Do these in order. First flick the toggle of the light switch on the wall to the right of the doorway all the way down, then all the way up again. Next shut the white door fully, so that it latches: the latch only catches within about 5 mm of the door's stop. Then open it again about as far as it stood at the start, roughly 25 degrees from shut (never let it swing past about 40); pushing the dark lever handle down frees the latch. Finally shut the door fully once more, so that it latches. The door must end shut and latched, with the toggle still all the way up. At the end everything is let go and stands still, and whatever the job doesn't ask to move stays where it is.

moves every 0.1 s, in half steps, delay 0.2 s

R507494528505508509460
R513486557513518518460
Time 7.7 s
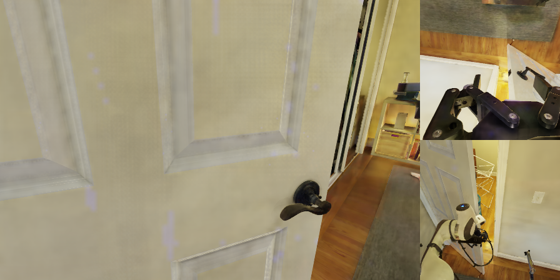C519 R594483345507599514436515424088e680424256

R517486567514520520460
R524484579516524523460
R527482584518526526463
R525482576517526525473
R527482580516526527483
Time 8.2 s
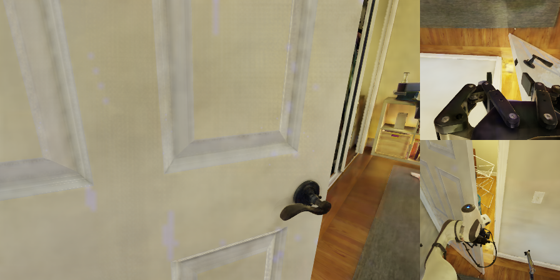C519 R595481355499598519428512431048e681424256

R526480582516526527493
R523482577515524526500
R522482580514526527500
R518482585513526530500
R514484582511524531500
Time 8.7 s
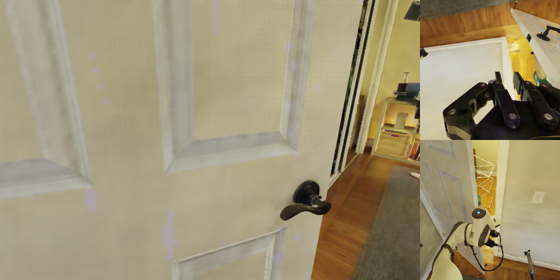C519 R600477372486594530417505445026e681424256

R512484586510524532500
R509486590508524533500
R508486588507524531500
R509484593506524534500
R506482596506524534500
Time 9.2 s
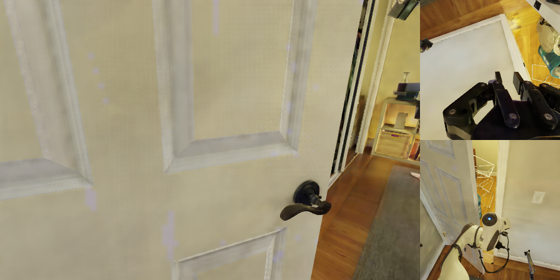C519 R602473387474588539410493457026e680423258

R506478596505522532500
R506476599505522532500
R502474606504522535500
R500474602503520533500
R497474604504518535500
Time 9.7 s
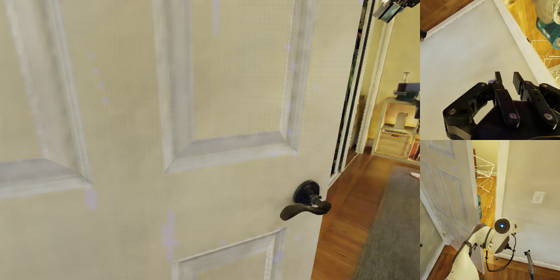C519 R605471403463580547408475470026e678422265

R494472606506516534500
R493474602507514531500
R495474605505514532500
R495472608506514534500
R494474604505512532500
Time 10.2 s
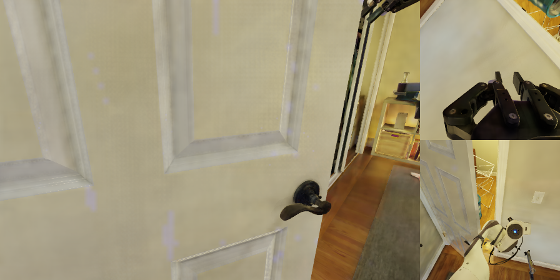C519 R606467420453570554412456481026e674420274

R494474606505514532500
R493472609506514534500
R492472603506512529500
R491472606507512531500
R488470609506514534500
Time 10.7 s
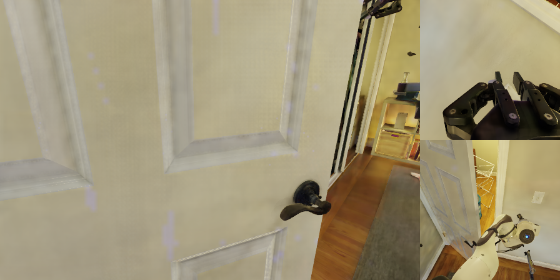C519 R606465434444559558423438488026e669420284

R488474598506510529500
R486474601504510530500
R484472605504510535500
R485474593504508530500
R487476599505506532500
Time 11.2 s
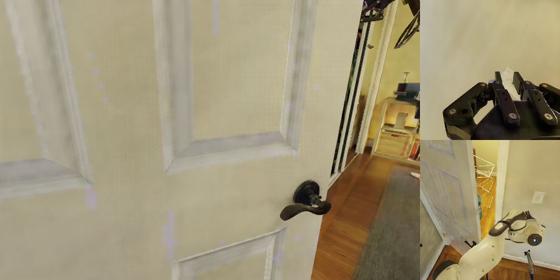C519 R604461451436543564440420495026e657422296

R485476604503508536500
R489478588504506530500
R485482593503506533500
R481482593504504537500
R483482577504504530500
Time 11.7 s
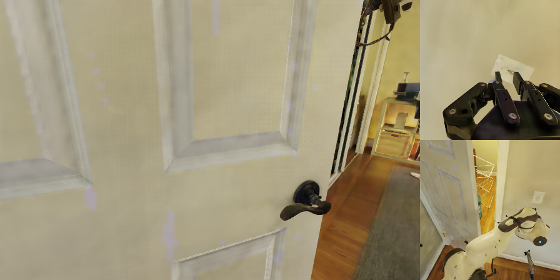C519 R602459465432529567459409498026e647427306

R484486575503502528500
R480484568501502530500
R480482563501502532500
R485484553499502526500
R487486548500500523500
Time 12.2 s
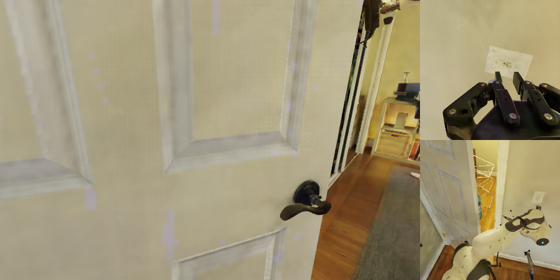C519 R599458476429515568478402499026e641433315

R487486540500500523500
R488484538499500522500
R488488535501500521500
R489486532500500519500
R491488531500500519500
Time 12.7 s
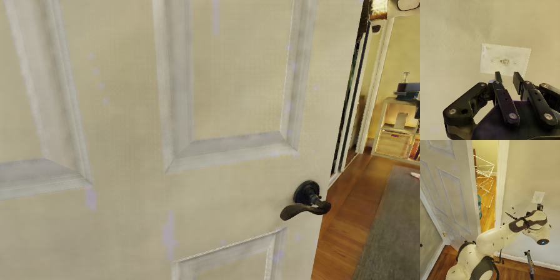C519 R597458481428508569489401500026e639437321

R490488529500498519500
R494488525499498514500
R496488521500498512500
R498488515501500509500
R498486513501500506500
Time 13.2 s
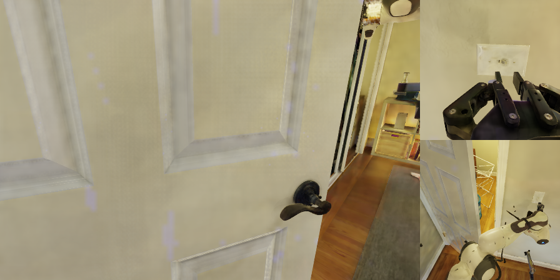C519 R595458485427502569497400501026e638440324

R499488510
R499488510
R501492509
R501496506
R500500504
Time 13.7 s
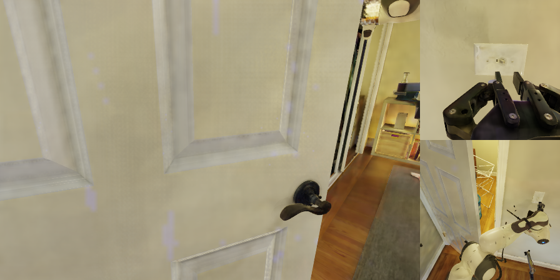C519 R595456486427501569499400500026e638441325

hold
hold
hold
hold
hold
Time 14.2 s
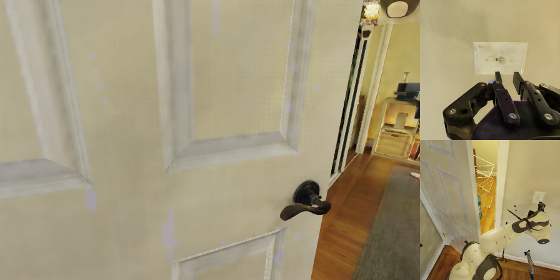C519 R595456486427500569500400500026e638442326

R476498514
R450498530
R431500544
R443504541
R452508548
R464504549
R470500548
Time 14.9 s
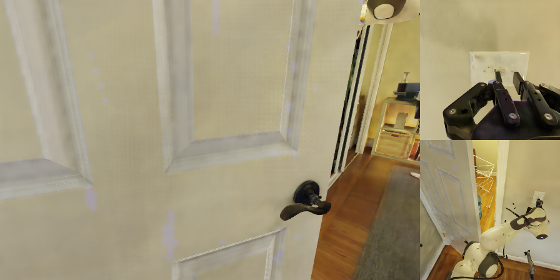C519 R585456490426500567500400500026e635447330

R476500542
R481500535
R488506526
R492508519
R498512513
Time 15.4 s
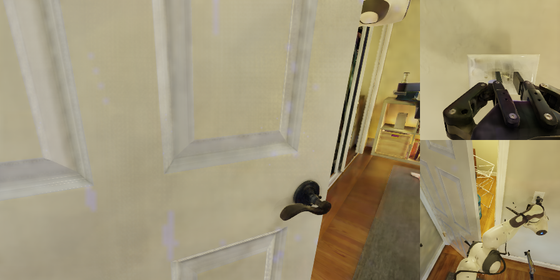C519 R581457496426500567501400500026e634454335

R501514509
R501510506
R504514502
R505520501
R507524500
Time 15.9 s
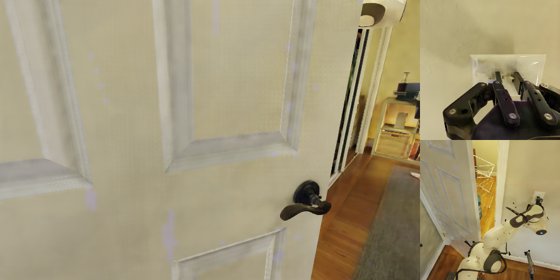C519 R580458497426500567501400501026e633456337

R509524499502504496500
R508524498501504495500
R508524498501504495500
R508524498501504495500
R508524498501504495500
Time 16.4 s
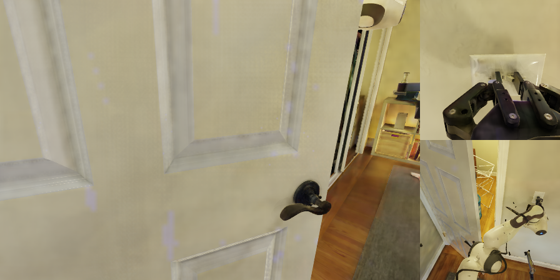C519 R580458497426498567503400501026e633456337

R508524498501504495500
R508522498500504496500
R506522499499504494500
R505520497
R502514496
R499504494
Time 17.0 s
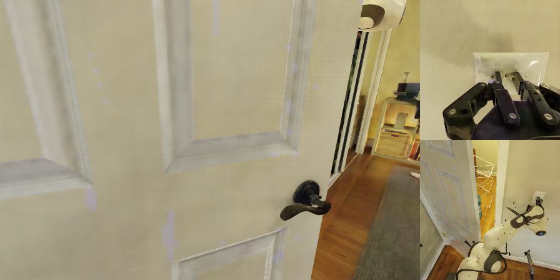C519 R581460497427499568501400500027e633456337

R497500495
R497500495
R497500495
R497500495
R497500495
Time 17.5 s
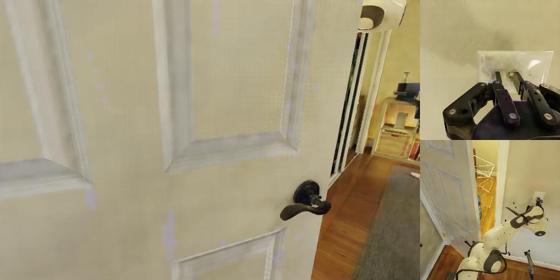C519 R581461497428500569500400500027e633456336

R495500496
R496500498
R495498499
R496498500
R496498500
